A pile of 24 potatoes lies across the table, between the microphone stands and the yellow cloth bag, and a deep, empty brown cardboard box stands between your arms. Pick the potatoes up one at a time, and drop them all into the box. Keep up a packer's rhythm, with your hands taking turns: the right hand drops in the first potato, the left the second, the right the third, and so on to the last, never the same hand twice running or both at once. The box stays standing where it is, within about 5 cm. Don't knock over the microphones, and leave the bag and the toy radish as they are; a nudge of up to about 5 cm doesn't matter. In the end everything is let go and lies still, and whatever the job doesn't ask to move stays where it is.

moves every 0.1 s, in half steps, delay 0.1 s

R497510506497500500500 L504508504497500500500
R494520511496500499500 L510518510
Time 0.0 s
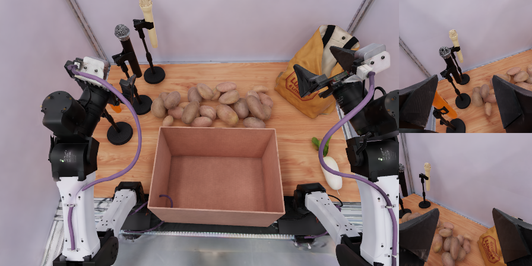C561 R563606359459473587591482537092 L440616364528491596594525475091

R485560535479504496500 L528554531482498502500
R478596557466508492500 L543586551470496504500
R474634581445514488500 L554612570452492506500
R479662598428522482500 L551638587436486510500
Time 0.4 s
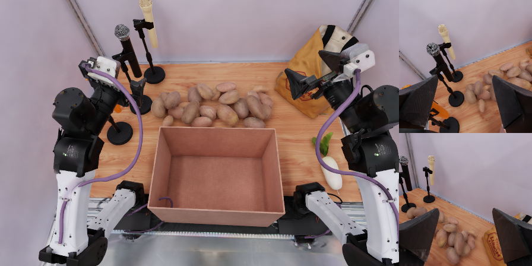C561 R557616364455486588589485543092 L449625368534502594592522467091

R485676603414528476500 L549652593424482512500
R485672595407528475500 L553650586418482512500
R485654584409528475500 L554630573421482509500
R486646574409528478500 L560620565422484505500
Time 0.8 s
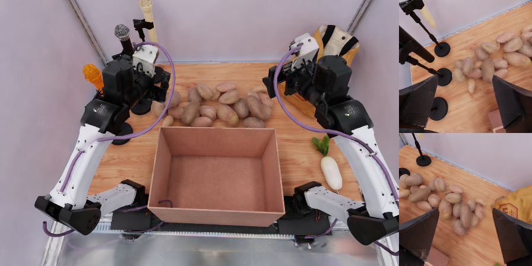C561 R550648384465537586591492541092 L460653385527547584591515463091

R483642565415526481500 L561612558428486505500
R481638562419524482500 L564614558432488503500
R482622552436520485500 L560602548443492503500
R483602543449516489500 L557590536455494500500
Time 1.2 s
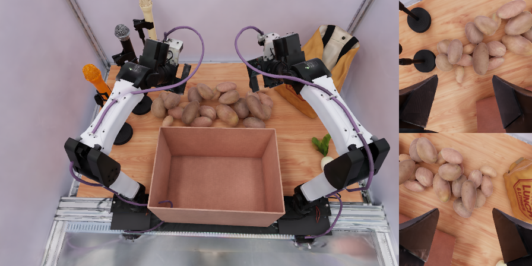C561 R547670396477572566594498535092 L468671396519573565593507464091

R490560524470512493500 L543552520472496497500
R492522517486510497500 L534522511484498493500
R497492508500508500500 L523494503496498493500
R499478507504506501500 L517482500501500493500
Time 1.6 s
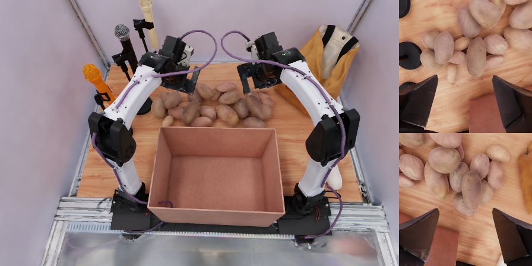C561 R545686400484585549595500531092 L474684401516584551594503465091

R500474506507506501500 L514478500503500494500
R500474506507504501500 L514480500
R500474506507504501500 L514480500
R500474506507504501500 L511480500
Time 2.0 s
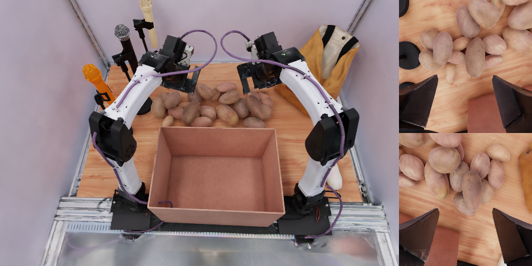C561 R545686400484585550595500530092 L474684401516584551594502466091

R500476506506504500500 L511482500
R500482503 L506490500
R500490500 L501496499
hold
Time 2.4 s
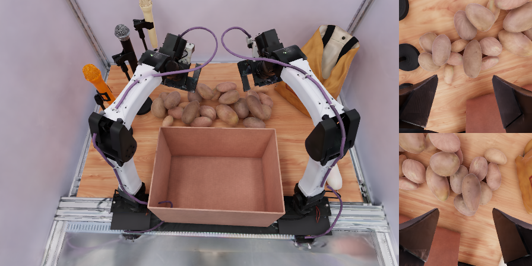C561 R545683401485584552596500528092 L475682401518583552594501466091

hold
hold
hold
hold
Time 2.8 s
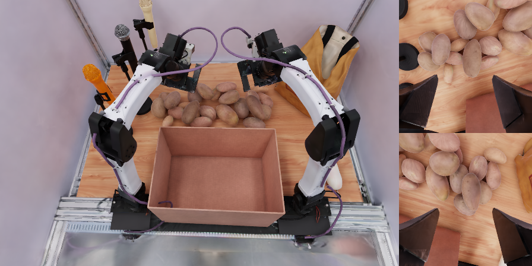C561 R545683401485584552596500528092 L475682401518584552594501466091

R510524496496492499492
R520548491492486497492
R530598490486478497494
R534638491483472497500
R520642508490476501500
